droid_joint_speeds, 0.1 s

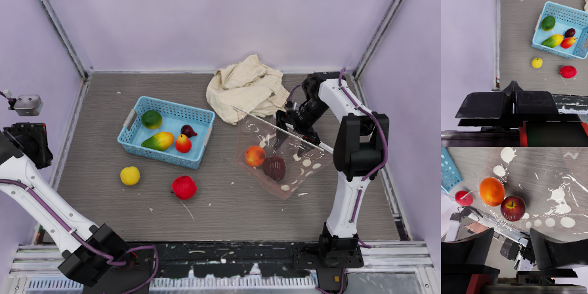R joints 3 118 98 -81 -27 0, 310 -210 115, -21 45 -87, -3 -89 -45, 88. L joints 49 64 86 -78 28 40, 190 434 301, 68 6 -73, 3 -100 -6, 0. Camera -181 16 943, 52 -1 -86, -1 -100 0

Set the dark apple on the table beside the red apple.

[0.03, 0.08, 0.00, -0.01, 0.02, -0.02, 0.00, 0.00, 0.00, 0.00, 0.00, 0.00, 0.00, 1.00]
